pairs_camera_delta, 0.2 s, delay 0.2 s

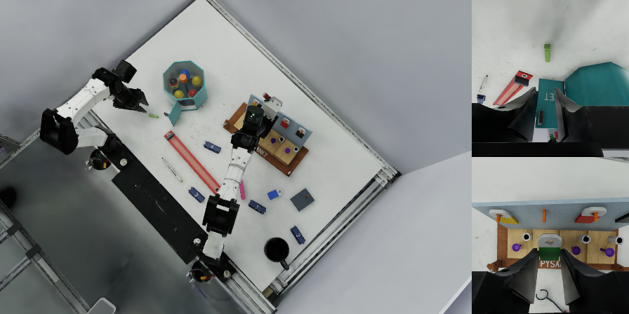R 107 -130 1388, 45 -42 79, 80 59 -14, 29. L -370 -199 1464, 13 25 96, 22 -95 22, 27. Camera 1487, 0 -22 -98

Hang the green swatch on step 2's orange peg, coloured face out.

R: position x=+8 y=-23 z=+5 rotation rx=+3.4 ry=+1.6 rz=+0.7 grip=-29 | L: position x=+0 y=+0 z=+0 grip=-1
